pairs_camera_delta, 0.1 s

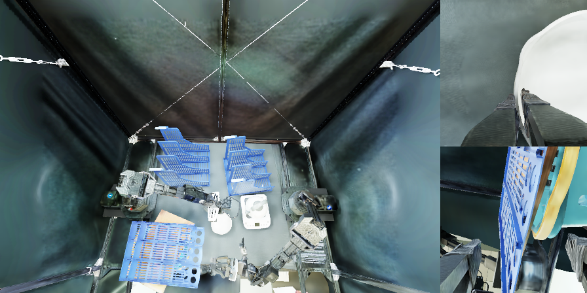R -34 517 824, -96 -27 12, 5 25 97, 53. L 9 370 1040, 47 57 67, -11 80 -59, 2. Camera 1139, 2 -44 -90

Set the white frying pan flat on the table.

R: position x=-20 y=-6 z=+13 rotation rx=-5.9 ry=-2.4 rz=+1.0 grip=-1 | L: position x=-4 y=+5 z=+10 rotation rx=+0.2 ry=-1.0 rz=+0.6 grip=-2
